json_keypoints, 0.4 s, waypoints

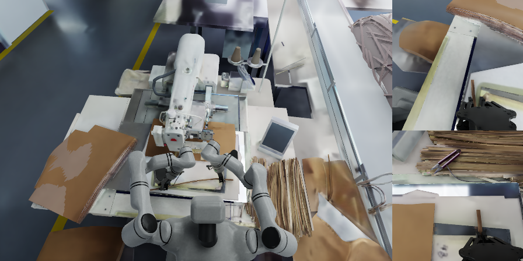R 353 -84 21, 0 -26 -97, -100 -3 0, 7. L 279 252 31, -12 43 -89, 96 28 1, 21. Camera -147 42 1201, 57 3 -82, 8 -100 1
{"right": {"points": [352.8, -52.6, 137.2, 366.8, -83.3, 21.3, 340.0, -84.0, 21.3]}, "left": {"points": [293.0, 200.0, 137.8, 298.3, 257.8, 30.8, 258.7, 246.1, 30.5]}}

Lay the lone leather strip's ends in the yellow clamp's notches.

{"right": {"points": [353.3, -52.5, 135.2, 364.0, -83.7, 19.4, 344.0, -84.3, 19.5]}, "left": {"points": [289.7, 198.3, 136.7, 294.4, 256.2, 29.7, 255.0, 244.6, 29.5]}}
